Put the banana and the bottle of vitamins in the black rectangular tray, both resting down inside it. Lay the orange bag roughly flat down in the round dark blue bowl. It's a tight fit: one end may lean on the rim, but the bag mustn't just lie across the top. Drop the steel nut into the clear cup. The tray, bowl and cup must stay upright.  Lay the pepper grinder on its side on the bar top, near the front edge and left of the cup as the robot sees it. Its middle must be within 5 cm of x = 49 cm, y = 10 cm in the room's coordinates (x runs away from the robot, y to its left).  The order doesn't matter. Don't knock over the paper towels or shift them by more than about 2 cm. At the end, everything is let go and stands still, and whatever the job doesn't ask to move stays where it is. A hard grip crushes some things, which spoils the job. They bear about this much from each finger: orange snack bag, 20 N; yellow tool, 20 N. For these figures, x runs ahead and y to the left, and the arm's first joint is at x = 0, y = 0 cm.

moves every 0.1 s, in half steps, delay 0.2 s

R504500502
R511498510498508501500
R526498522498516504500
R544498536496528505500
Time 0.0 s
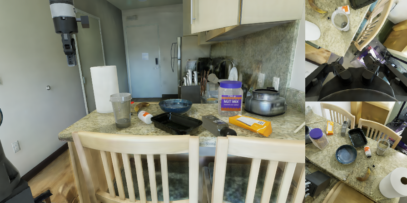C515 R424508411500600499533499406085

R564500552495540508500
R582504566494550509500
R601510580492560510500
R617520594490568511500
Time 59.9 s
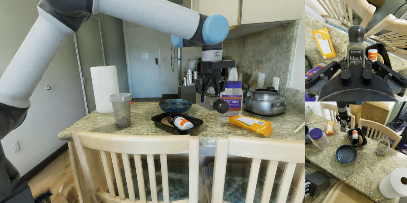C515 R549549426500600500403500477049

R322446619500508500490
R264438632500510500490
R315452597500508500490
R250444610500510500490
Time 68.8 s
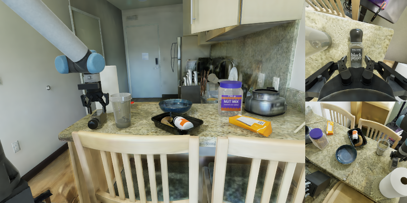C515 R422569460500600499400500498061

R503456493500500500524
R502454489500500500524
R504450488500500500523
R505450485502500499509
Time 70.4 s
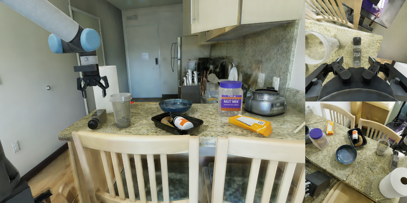C515 R424549455500600500400500498085

R504456488
R504456488
R504456488
R503454486
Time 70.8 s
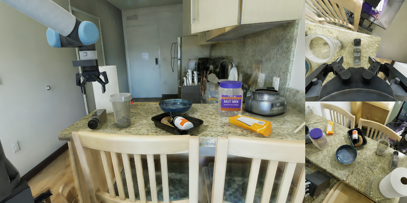C515 R424543453500600500400500498085

R505452485
R505450485
R505448485
R505448485
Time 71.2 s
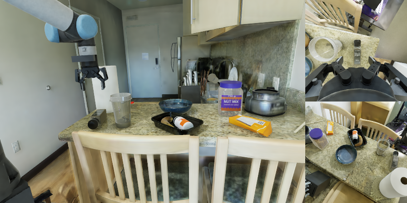C515 R425538451500600500400500498085

R504448483
R503456486
R504468491
R501480494
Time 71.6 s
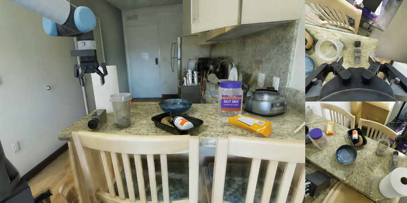C515 R425533450500600500400500498085

R501488497
R499492498
R500494500
R500494500
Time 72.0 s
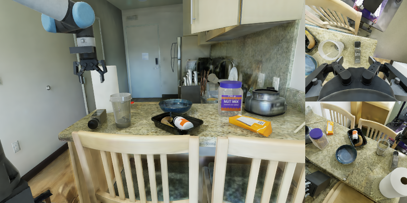C515 R426530449500600500400500498085

hold
hold
hold
hold
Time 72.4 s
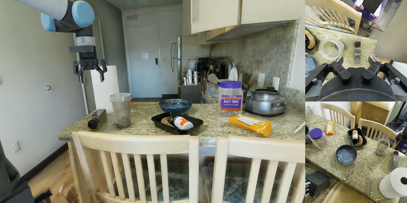C515 R426529449500600500400500498085

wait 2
R508500505
R531496516500498500500
R566490533500496500500
R613486551500492500500
R662482568502488499500
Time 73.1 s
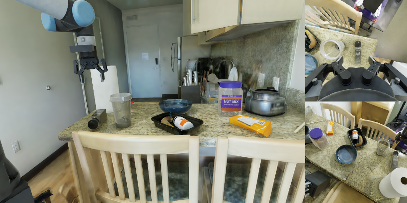C515 R427529449500600500400500498085

R714484579502486499500
R761490582503484498500
R716496564502486499500
R749504555502484499500
